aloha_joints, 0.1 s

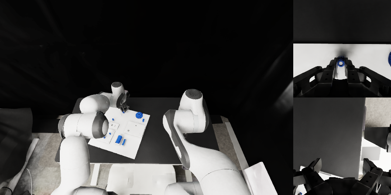R joints 0 -41 -1 -152 0 112 46, 334 -258 313, 0 0 -100, -100 3 0, 85. L joints -4 41 -6 -97 6 138 -39, 665 140 38, 0 0 -100, -34 -94 0, 14. Camera -62 -61 1132, 62 0 -79, -3 -100 -2
[-0.065, 0.721, -0.102, -1.697, 0.107, 2.411, -0.673, 0.17, -0.003, -0.710, -0.014, -2.660, -0.006, 1.958, 0.804, 1.00]

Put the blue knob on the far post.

[-0.065, 0.716, -0.103, -1.694, 0.106, 2.403, -0.672, 0.32, -0.003, -0.710, -0.014, -2.660, -0.006, 1.958, 0.804, 1.00]
